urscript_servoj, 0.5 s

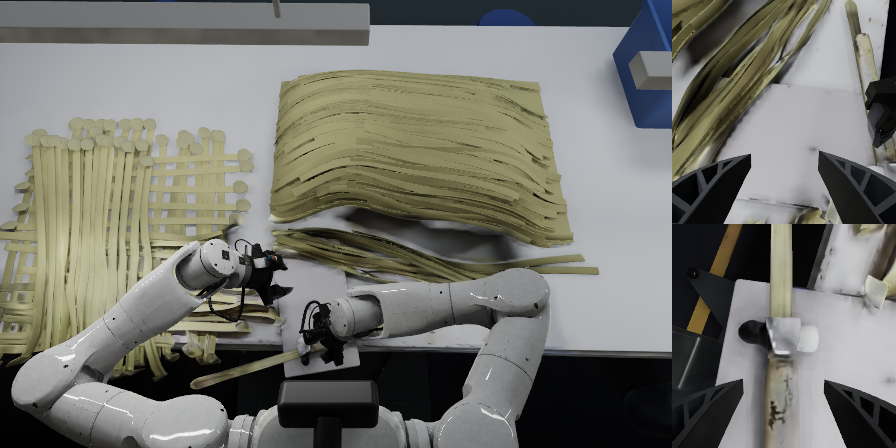R joints -15 -56 -22 -119 42 47 22, 219 32 71, -11 36 -93, 95 30 1, 59. L joints 44 -21 -32 -120 -39 47 -41, 355 121 177, 16 -52 -84, -96 -29 0, 60. Camera 56 -13 1200, 40 1 -92, 1 -100 -1
servoj([-0.2589, -0.9734, -0.3821, -2.0741, 0.7412, 0.8126, 0.3754]) # right
rq_move(88) # right
servoj([0.7724, -0.3624, -0.5578, -2.0984, -0.6798, 0.8272, -0.7104]) # left
rq_move(86) # left

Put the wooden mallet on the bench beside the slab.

servoj([-0.2572, -0.9925, -0.4125, -2.0529, 0.7582, 0.7875, 0.3465]) # right
rq_move(85) # right
rq_move(83) # left
